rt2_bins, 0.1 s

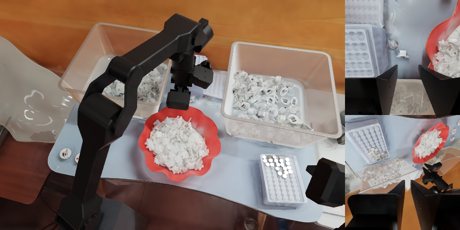R 196 -143 241, 52 46 -72, -15 88 45, 10. L 413 160 76, 1 -1 -100, -100 -10 -1, 37. Camera 27 82 636, 48 13 -87, 26 -97 -1

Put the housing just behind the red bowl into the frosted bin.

0 128 128 128 128 128 128 224 128 128 128 128 128 128 146
